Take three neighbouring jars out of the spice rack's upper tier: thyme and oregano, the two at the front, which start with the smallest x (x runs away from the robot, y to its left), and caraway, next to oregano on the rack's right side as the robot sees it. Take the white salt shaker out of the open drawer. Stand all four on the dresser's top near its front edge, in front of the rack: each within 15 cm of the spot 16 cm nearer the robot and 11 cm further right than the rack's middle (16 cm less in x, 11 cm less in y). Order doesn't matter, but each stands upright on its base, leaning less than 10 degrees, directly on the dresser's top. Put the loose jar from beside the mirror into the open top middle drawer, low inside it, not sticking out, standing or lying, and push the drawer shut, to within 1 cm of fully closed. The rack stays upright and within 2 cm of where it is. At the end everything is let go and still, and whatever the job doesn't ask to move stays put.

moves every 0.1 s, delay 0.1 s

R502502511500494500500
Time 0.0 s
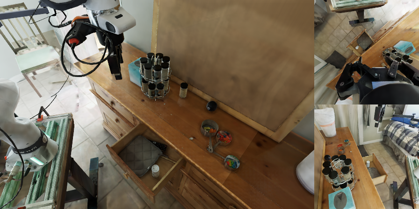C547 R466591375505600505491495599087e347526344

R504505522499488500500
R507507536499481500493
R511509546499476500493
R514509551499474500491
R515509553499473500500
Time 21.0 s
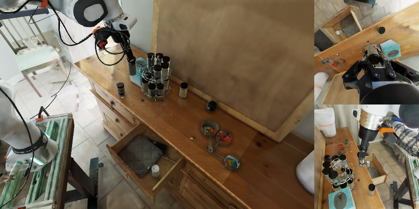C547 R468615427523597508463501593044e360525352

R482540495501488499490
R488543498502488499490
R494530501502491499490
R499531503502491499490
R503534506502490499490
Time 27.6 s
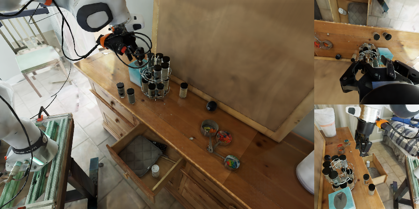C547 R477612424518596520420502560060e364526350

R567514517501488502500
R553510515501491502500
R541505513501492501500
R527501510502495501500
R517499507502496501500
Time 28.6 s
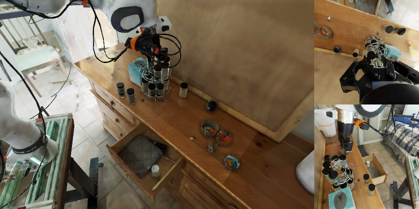C547 R498616428513597521413501549060e385531360

R504502502
R502501502
hold
R499499501
R498499500
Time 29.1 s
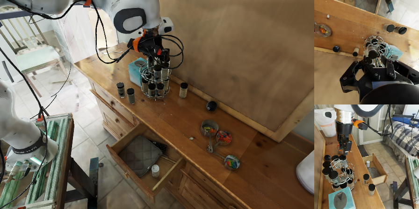C547 R499617429512597522412500548060e386531360

hold
hold
hold
hold
hold
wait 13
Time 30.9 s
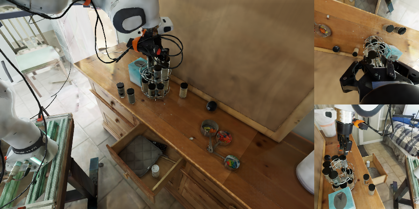C547 R498617429512597522412500548060e386531360

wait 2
R502507502
R502514504
R503522506
R506527509
R509528511
R510527511
R511522510
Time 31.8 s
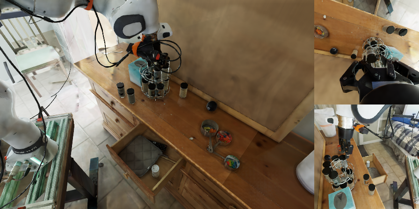C547 R497624429511597521412499548060e387532361

R510517510
R509511509
R508507508
R508504507
R508504506
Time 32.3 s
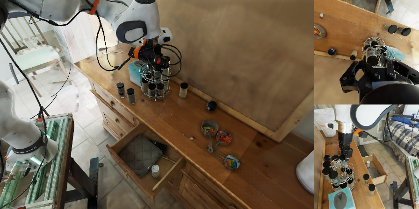C547 R498628430511597521412499548060e389533362

R506504506
R505503505
R503501503
R502499502
R502498501
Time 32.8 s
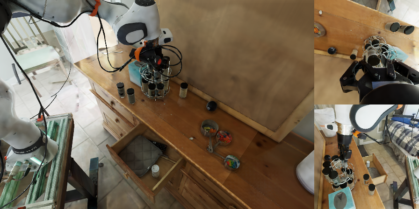C547 R499629432512597522412500548060e390533363

R502498500
R502499500
hold
hold
hold
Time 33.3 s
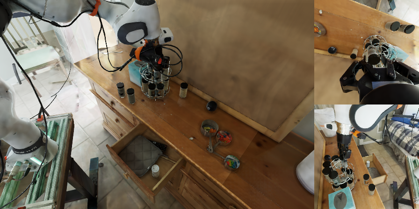C547 R500629432513597523412500548060e390533363

hold
hold
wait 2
R498500500500500500460
R498500499500500500460
R498500499500500500460
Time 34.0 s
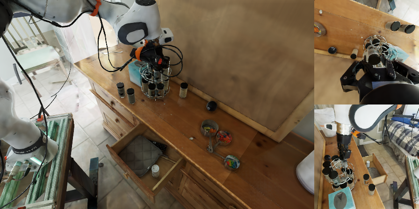C547 R500629432513597522412500548052e391533363

R499499499500500500460
R499499499500500500460
R499499499500500500460
R499490499500500500460
R499481499
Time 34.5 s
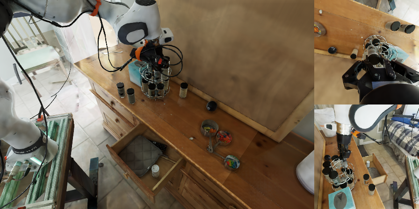C547 R500629432513597523412500548044e390533363

R498465499
R498451499500501500490
R485447488500505500490
R473449476499508500490
R463467467499508500490
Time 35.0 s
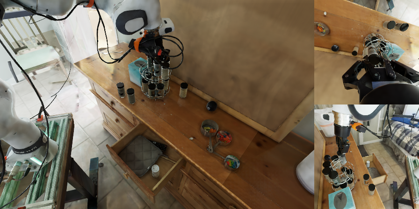C547 R500617432513596523414499551044e387532361

R457484461498508500490
R453498459498508500490
R462503466498506500490
R465511468498506499490
R467517469499506497490
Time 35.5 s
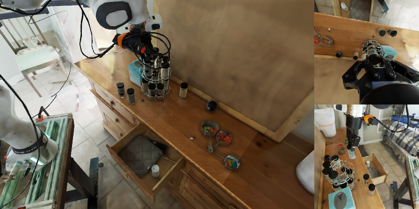C547 R486611421512597522420497559044e373527353

R467522467499507497490
R475517474499505496490
R481523479499506496490
R487531484499506496490
R490540486499507496490
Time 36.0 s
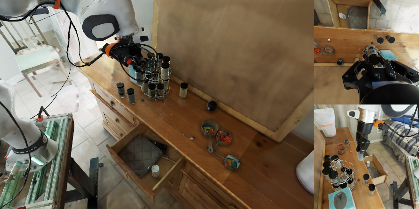C547 R478619414513597521424496565044e365526350

R493533489498505496490
R496534492498505496490
R500537495498506496490
R503543497498506496490
R504536498498505497490
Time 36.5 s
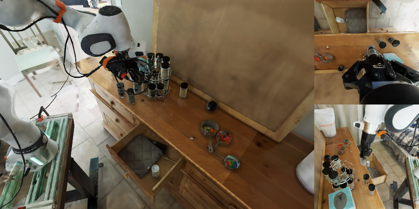C547 R475632411515597519429497571044e366526350

R504538499499503497490
R505539500499501497490
R505541500499501497490
R505542501499500497490
R505538501499500497490
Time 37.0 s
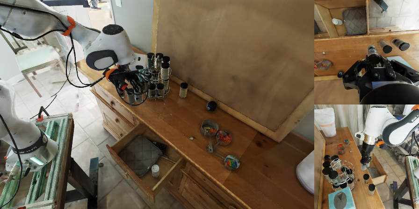C547 R475648411516597518432498574044e373527354

R504532502
R504526502
R503520502
R503516502
R503511502
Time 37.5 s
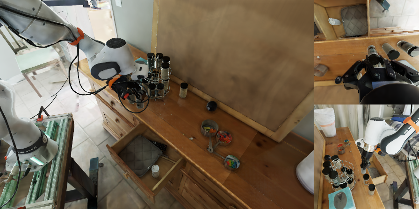C547 R476659411517597517433499574044e380529357

R502509502
R502508502
R502508502
R501506502
R501506502
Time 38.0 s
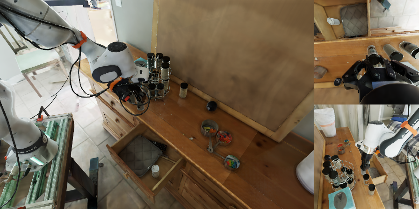C547 R476663411517597517433499574044e383530359

R501506502
R501504502
R501503502
R501501502
hold
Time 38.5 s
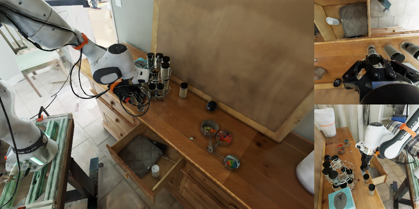C547 R476665411517597517433499574044e385531360

hold
R501500501501499498515
R500500500501499498515
R500499499500499499515
R500499499500499499510
